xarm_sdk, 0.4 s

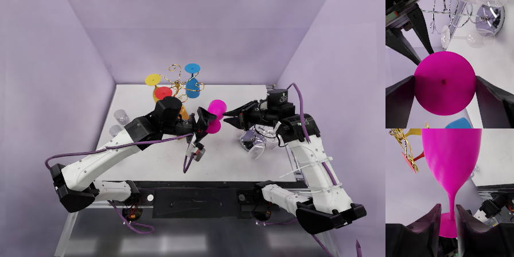R 246 -120 351, 54 64 -55, -54 -23 -81, 21. L 203 -51 353, 6 -93 -37, -34 33 -88, 75. Camera -110 11 858, 51 0 -86, 0 -100 0
right.set_servo_cartesian([245.6, -119.8, 351.2, -124.1, 12.8, -48.7])
right.set_gripper_position(196)
left.set_servo_cartesian([203.2, -51.2, 352.9, -112.9, -17.4, -169.3])
left.set_gripper_position(701)

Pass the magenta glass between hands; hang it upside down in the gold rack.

right.set_servo_cartesian([211.6, -178.8, 386.8, -124.1, 12.7, -46.2])
right.set_gripper_position(186)
left.set_servo_cartesian([229.2, -41.5, 359.2, -118.4, -32.4, -159.7])
left.set_gripper_position(586)
